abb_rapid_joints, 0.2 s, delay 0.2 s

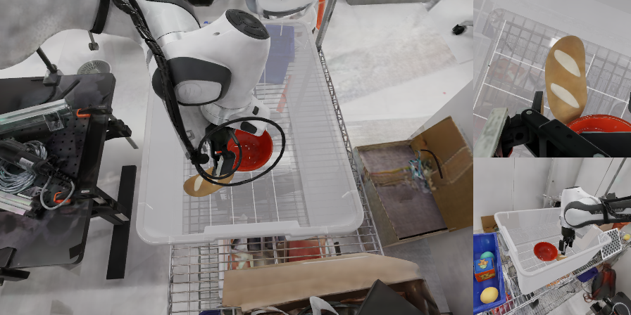R joints -27 54 35 -79 -37 107 -8, 656 -60 130, -25 -13 -96, -41 91 -2, 87. Camera 719 -352 708, 1 45 -89, 100 -3 0
MoveAbsJ [-27.5,53.7,34.9,-79.3,-37.3,106.8,-7.9], vmax, fine, tool0;
g_MoveTo 86.8;

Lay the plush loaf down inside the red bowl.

MoveAbsJ [-27.9,56.1,34.6,-77.6,-37.3,106.7,-9.7], vmax, fine, tool0;
g_MoveTo 86.0;
